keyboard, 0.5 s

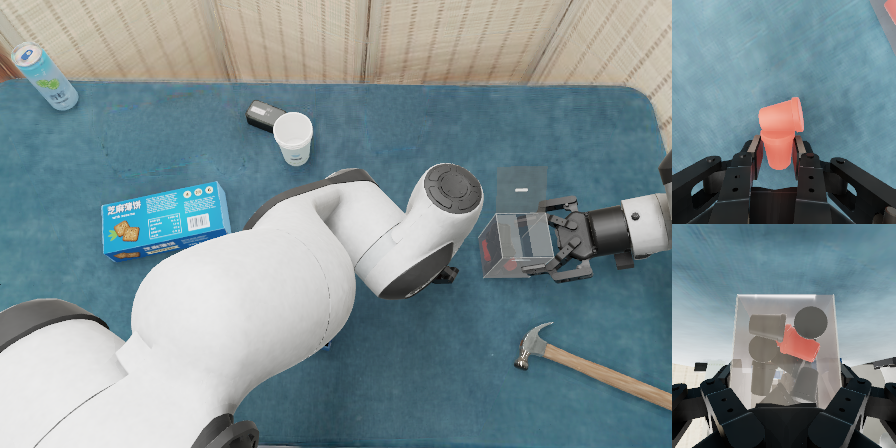R 323 803 287, -87 50 -1, 1 0 -100, 76. L 136 840 257, 0 100 1, 84 0 -55, 26. Camera 865, 0 93 38, 100 0 0

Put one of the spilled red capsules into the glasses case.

R> x40 L> a24 r78 s9 q5 x26
